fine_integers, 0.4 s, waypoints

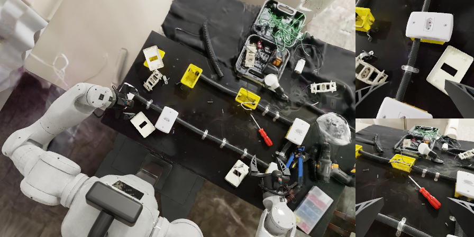R 359 -422 186, 76 29 -59, 36 -93 1, 89. L 316 192 128, 22 -40 -89, -96 -23 -14, 90. Camera 246 -66 1150, 10 5 -99, 46 -89 0
35850,-42191,18629,-26202,-5000,-13395,8916,31563,19158,12796,22447,-18322,6493,8980

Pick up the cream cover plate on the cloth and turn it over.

35850,-42192,18629,-26202,-5000,-13395,8916,26801,15304,7313,18541,-23271,2862,8980
